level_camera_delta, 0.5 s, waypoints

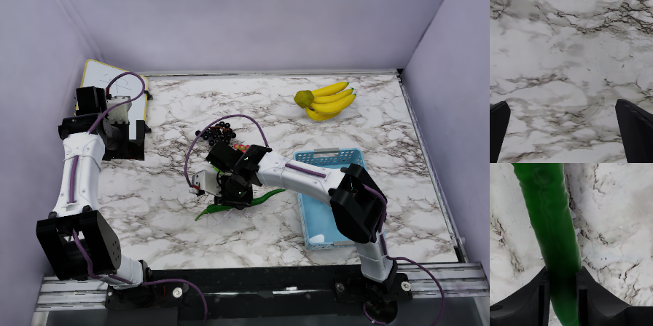R -16 900 374, -31 95 -3, -5 1 100, 21. L -321 791 469, 1 89 46, 100 -1 0, 89. Camera 964, 0 87 49, 100 0 0

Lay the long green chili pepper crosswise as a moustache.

R507517548501524501479 L500500500500500500501
